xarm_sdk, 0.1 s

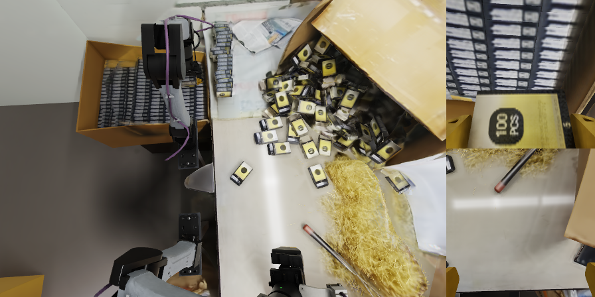R 278 -233 316, 46 0 -89, 0 -100 -1, 93. L 10 454 42, -8 -22 -97, 99 7 -9, 68. Camera 130 -54 837, 2 25 -97, 100 -6 0
right.set_servo_cartesian([277.7, -232.9, 315.6, -179.6, -27.5, -0.3])
right.set_gripper_position(850)
left.set_servo_cartesian([10.4, 454.3, 41.9, -174.5, 12.5, 95.2])
left.set_gripper_position(624)

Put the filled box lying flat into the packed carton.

left.set_servo_cartesian([-0.2, 464.7, 42.2, -179.8, 32.7, 89.6])
left.set_gripper_position(569)
